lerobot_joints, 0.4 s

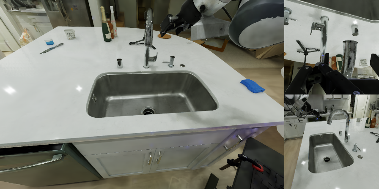R joints -8 1 9 -109 -35 151 44, 723 -22 1142, 69 -26 -68, 34 94 0, 72. Camera 445 428 1277, 49 -53 -69, -71 -70 3
{"j1.pos": -8.0, "j2.pos": 0.6, "j3.pos": 8.8, "j4.pos": -108.6, "j5.pos": -35.0, "j6.pos": 151.0, "j7.pos": 44.4, "grip.pos": 82}

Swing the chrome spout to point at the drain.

{"j1.pos": -7.7, "j2.pos": 3.5, "j3.pos": 9.0, "j4.pos": -105.1, "j5.pos": -40.5, "j6.pos": 151.3, "j7.pos": 50.1, "grip.pos": 82}
